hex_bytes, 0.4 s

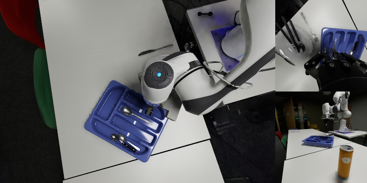R 74 690 101, 6 100 -6, -41 -3 -91, 23. Camera 817, 1 97 22, 100 -1 0

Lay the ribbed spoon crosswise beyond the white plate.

76FA159957F0779872BCC
